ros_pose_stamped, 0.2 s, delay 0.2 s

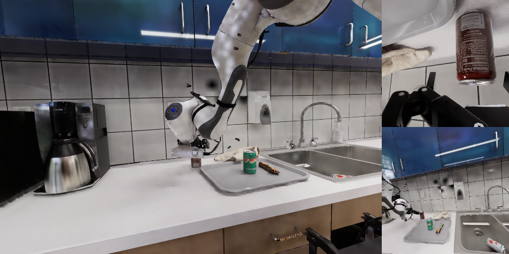R 703 220 102, 70 -41 -59, 49 87 -2, 85. Camera -58 426 282, 97 -23 -7, -23 -97 -4
pose: {position: {x: 0.7034, y: 0.2200, z: 0.1021}, orientation: {x: 0.224, y: 0.862, z: -0.125, w: 0.438}}
gripper: {position: 0.0852}

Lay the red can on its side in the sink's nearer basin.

pose: {position: {x: 0.7358, y: 0.2159, z: 0.0686}, orientation: {x: 0.229, y: 0.856, z: -0.122, w: 0.446}}
gripper: {position: 0.0848}
